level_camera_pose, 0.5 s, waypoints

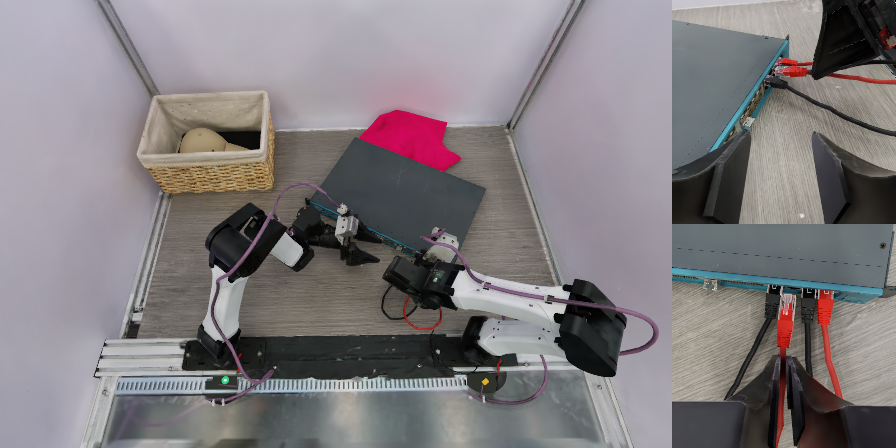R 194 891 361, 22 68 70, 92 10 -38, 4. L 83 871 422, 99 0 -15, -15 1 -99, 49. Camera 951, -2 87 50, 100 3 0
R549723340522568570592510462004 L521718356599500485485501401049

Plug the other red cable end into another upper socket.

R549725341522567571592509463000 L521718356599500485485501401050
